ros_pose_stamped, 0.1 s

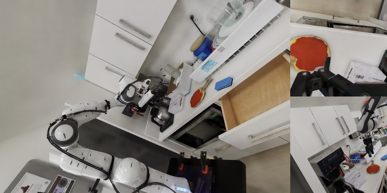R 484 66 225, 1 17 -99, -43 89 15, 88. Camera -6 -773 529, 48 86 -16, 31 -34 -89
pose: {position: {x: 0.4839, y: 0.0657, z: 0.2246}, orientation: {x: -0.219, y: 0.972, z: 0.082, w: 0.026}}
gripper: {position: 0.0878}

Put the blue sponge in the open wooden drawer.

pose: {position: {x: 0.5143, y: -0.0144, z: 0.2127}, orientation: {x: -0.345, y: 0.937, z: 0.058, w: 0.010}}
